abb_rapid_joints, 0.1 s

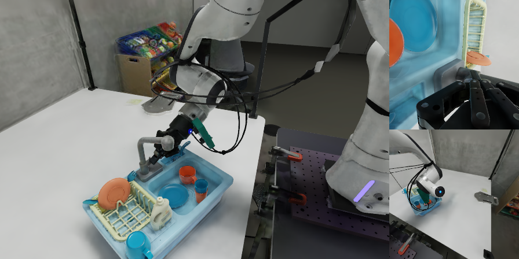R joints 15 41 -24 -124 105 111 -65, 578 87 160, 40 78 -49, 20 45 87, 0. Camera 289 549 640, 26 -78 -57, -95 -32 0
MoveAbsJ [14.7,40.9,-24.1,-123.6,104.7,111.4,-65.3], vmax, fine, tool0;
g_MoveTo 0.1;

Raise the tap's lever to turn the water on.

MoveAbsJ [15.2,39.5,-24.6,-124.5,103.1,111.9,-63.2], vmax, fine, tool0;
